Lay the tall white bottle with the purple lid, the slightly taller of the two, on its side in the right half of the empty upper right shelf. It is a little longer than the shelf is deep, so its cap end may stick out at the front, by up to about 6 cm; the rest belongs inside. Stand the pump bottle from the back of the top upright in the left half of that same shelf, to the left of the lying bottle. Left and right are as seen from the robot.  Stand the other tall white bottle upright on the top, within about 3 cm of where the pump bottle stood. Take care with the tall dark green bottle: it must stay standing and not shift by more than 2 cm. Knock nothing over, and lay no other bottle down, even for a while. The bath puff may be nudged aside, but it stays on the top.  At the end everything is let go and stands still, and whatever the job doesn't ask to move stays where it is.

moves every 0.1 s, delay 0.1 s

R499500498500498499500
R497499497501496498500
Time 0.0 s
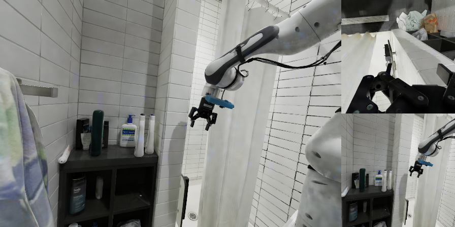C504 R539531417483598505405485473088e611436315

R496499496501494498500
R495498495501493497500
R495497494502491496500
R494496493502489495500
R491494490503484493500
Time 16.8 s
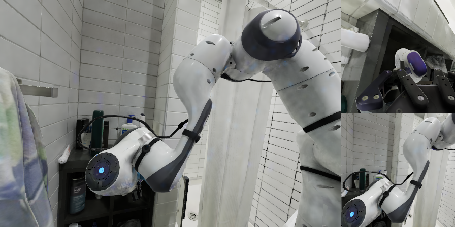C504 R470587383502556583546573450044e548460340

R504536514513506515490
R504526512510505512490
R507530514511505513490
R508532517512506516490
R508525515510505514490
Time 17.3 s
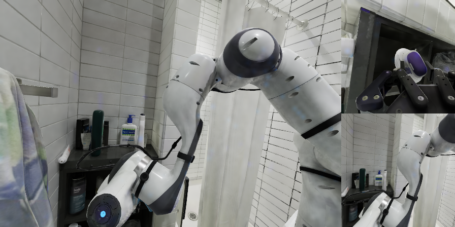C504 R470599387499546589531585457044e540471340

R509530518511505514490
R509532521512506515490
R508528520511506514490
R507531523511505514490
R505533526512505515490
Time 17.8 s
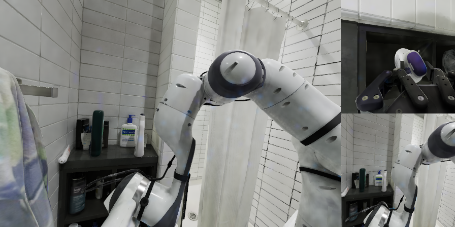C504 R472611393499536593512593465044e533483340

R504527524511504513490
R502529526511504513490
R500530527511504513490
R498530527510504513490
R497531527509504512490
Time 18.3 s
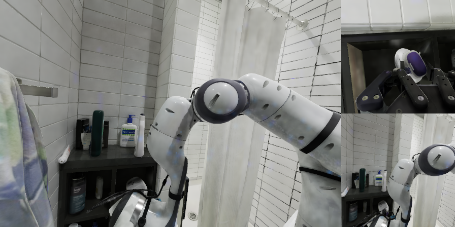C504 R473622402500526597495597474044e528497341

R497530524507503512490
R497527521505503511490
R498520516504502509490
R498517512503501509490
R499514510501501508490
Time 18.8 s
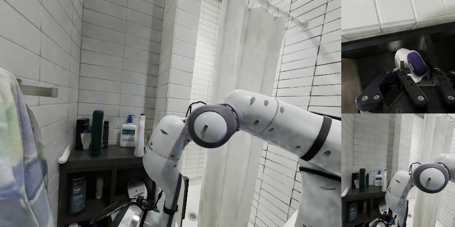C504 R471633410501521598482596479044e526511342

R500513509501501507490
R502510508500500506490
R502510507499500505490
R503511506498500505490
R503511506498500505490
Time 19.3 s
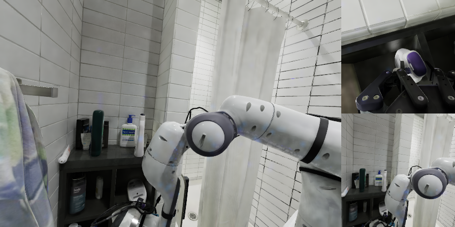C504 R470636411502521598474595480044e526516342

R503511505498500505490
R503512505497499505490
R504510503497499503490
R505509503498499502490
R505509502
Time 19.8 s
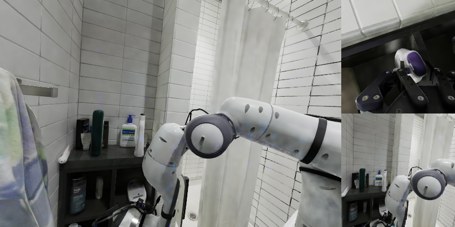C504 R470638412502522597469593479043e526517343

R505509502
R505508502
R505508502
R505507501
R504506500
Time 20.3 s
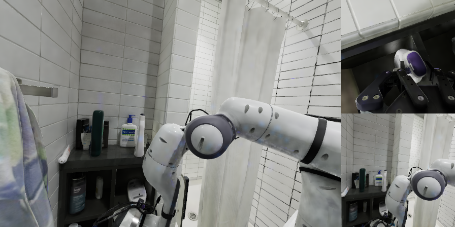C504 R470639413502523597468592479043e526518343

R503504498
R501502496
R501501496
R500501496
R501500497
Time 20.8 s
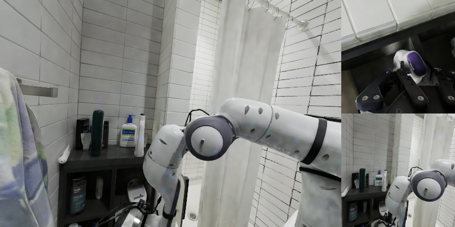C504 R471640413501523597468592478043e526518343

R501499498
R501498499
R501498500
R501498500
R500498500
R500498500
R500498500
R500498500
R500498500
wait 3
R501498501502501500490
R501497501504502501490
R501497501504504501490
R501497502505506502490
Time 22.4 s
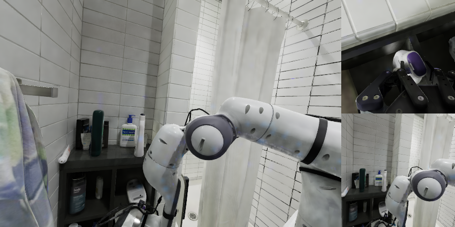C504 R471641413500524597469592477043e526518343

R501497503505508501490
R501498504505509501490
R501499505504510500490
R501501505504510499490
R501501505504508499490
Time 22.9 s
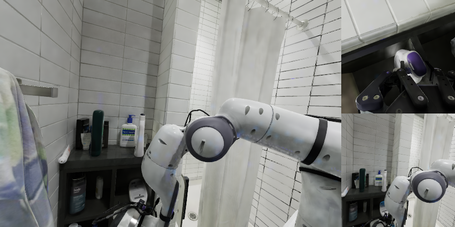C504 R471639413507524597466592480043e525519342

R501502504504506499490
R502502504503504499490
R502502504503504499490
R502502504503503499490
R501502504503503499490
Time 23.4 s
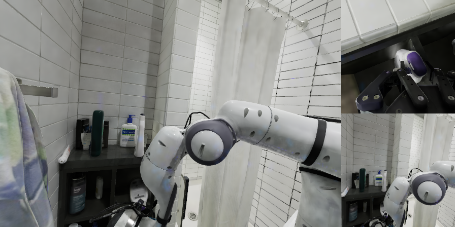C504 R471639413510522597465592483043e526521342

R500502503
R499500502
R500499502
R500499502
R501498501
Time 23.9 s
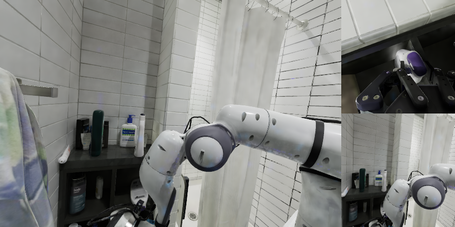C504 R471640413512520597466593485043e526525342

hold
hold
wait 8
R501499499500500500533
R500499499500500500533
R500499499500500500533
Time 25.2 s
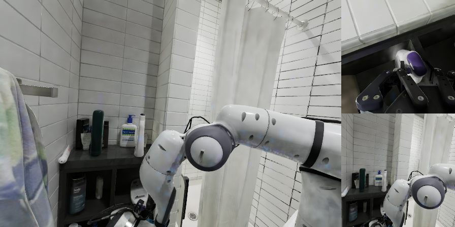C504 R471640414513520597466593486047e526524342

R499500499499499501525
R499501499499499501516
R499502499499499501508
R498503499
R498503499
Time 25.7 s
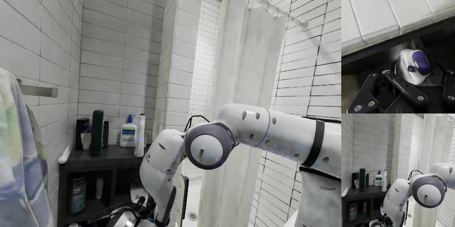C504 R472639414513519597466593486076e526524342

R498503499
R497503500
R498502500
R498501501
hold
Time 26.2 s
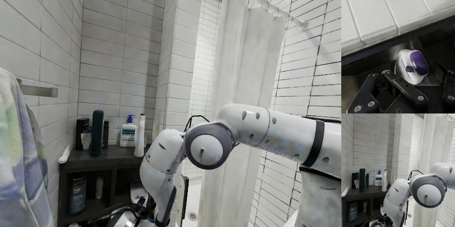C504 R472640413513520597465593485077e526523342

R502499492
R506498483500498500500
R509495475501496499500
R511491469501495498500
R509480468503493494500
R506469470504491490500
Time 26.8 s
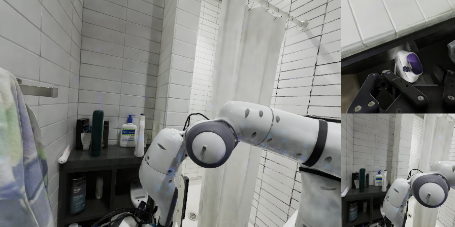C504 R474640407509521597467593483077e525520339

R499452476506490485500
R493439482508490480500
R487428489507490475490
R484422493506490473490
R482418496505490472488
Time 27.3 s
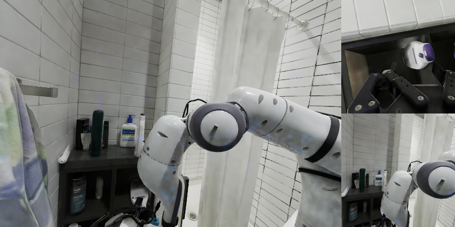C504 R471625398502515599486598485071e525507333

R483416497504490472500
R483415495505489472491
R483416493505488472500
R483418489506487473493
R483420487507486474500
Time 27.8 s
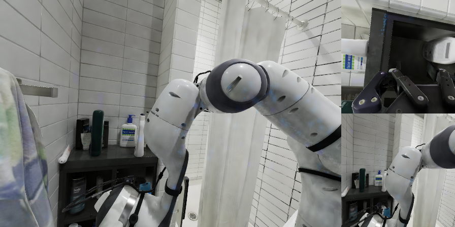C504 R463596396494511599520598490057e530486331

R483424483508485475494
R482427481510484476500
R482431480511483478494
R482434479512483479500
R483437481513483479495
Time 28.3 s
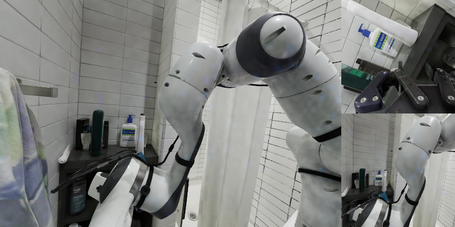C504 R457572391480505598544590504051e539469327

R482438483513484478500
R482440489513486477500
R481440493512487477500
R480444502510491475500
R480448509509494474500
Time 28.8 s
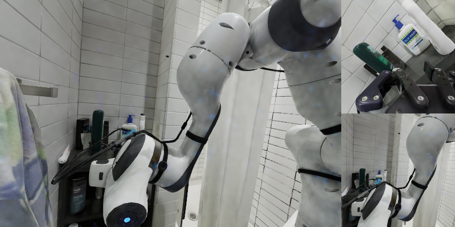C504 R450549385461499592564571528046e550456325

R481456519507498474500
R482462527506501475500
R481470535504505476500
R480476541503509476500
R479482544501512477500
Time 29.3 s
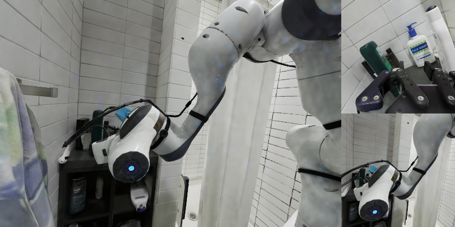C504 R446535393461505592582546533046e559450328

R477486546500513477500
R478492534500509484500
R477497536500510485500
R477500540500511484500
R479501532500509487500
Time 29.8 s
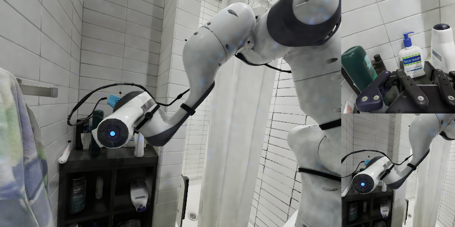C504 R444530406474512596594528522046e557451331

R478500535500509488500
R479501536499510487500
R480500538499511488500
R481500539500511488500
R482501537501510490500
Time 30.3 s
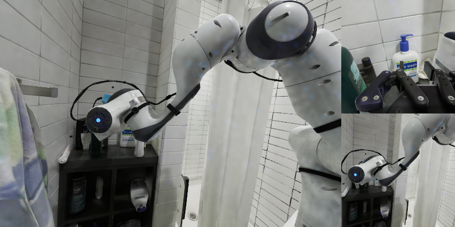C504 R442530419488517598599512510046e550457335

R483502533501509491500
R485502523501507493500
R487501520501506495500
R488500517501505495500
R490500517501505496500
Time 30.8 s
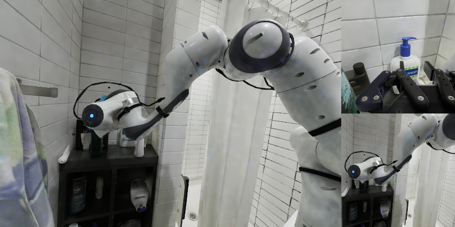C504 R439530429496518598600504503046e545463338

R491500514501505496500
R492500513501504497500
R492500512501504497500
R492500513501504497500
R492501514501504497500
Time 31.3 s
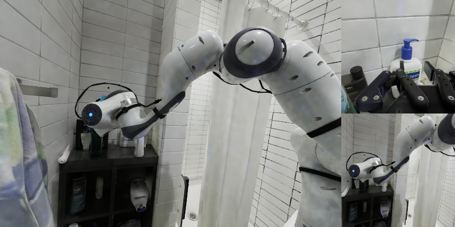C504 R438530432498519598600502501046e543465340

R493501512501504497500
R493501509501503498500
R493501506501503498500
R494500504501503498500
R494500503501503498500
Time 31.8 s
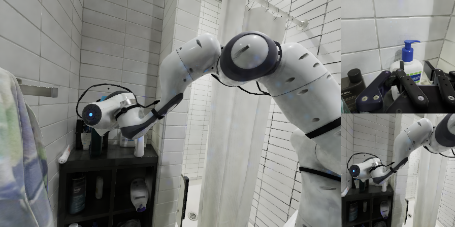C504 R437531435499518598600501500046e542467341

R495500503501503498500
R494499503
R494498502
R495497500
R497496499
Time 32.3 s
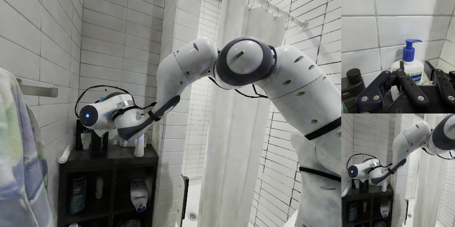C504 R436531436502518598600499498046e540470341

R499497498
R501498499
R502499499
R502500500
R502500500
R502500500
R502500500
R502500500
R502500500
R502500500
R502500500
R502500500
R502500500
R502500500
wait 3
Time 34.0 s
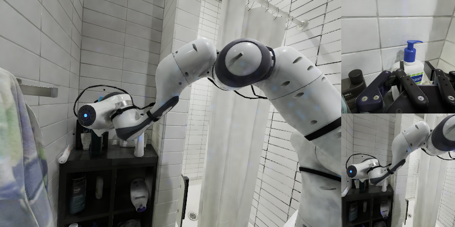C504 R436531436503517598600499497046e540471341

hold
hold
hold
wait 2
R499502511
R498504522
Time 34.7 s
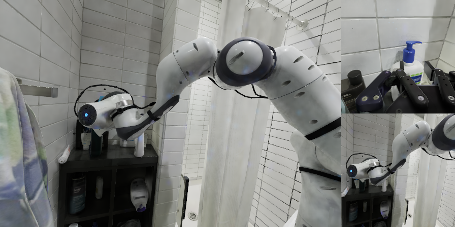C504 R436531436503518598600499497046e540470341

R498505532
R495507537
R492507536
R488507532
R486506525502498499500
